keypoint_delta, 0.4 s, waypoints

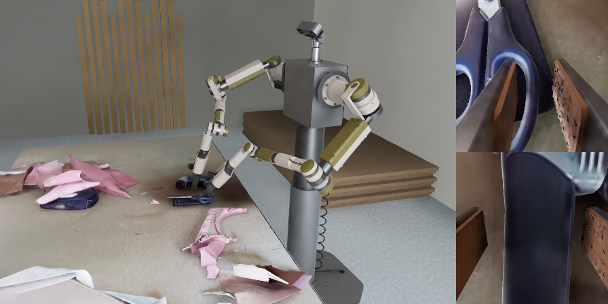R -160 852 1885, -25 97 3, 12 0 99, 61. L -102 847 1775, -65 76 8, 12 1 99, 22. Camera 881, 0 34 94, 100 0 0

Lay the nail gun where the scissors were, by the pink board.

R500414519502491471490506484 L503439525501497516497497481
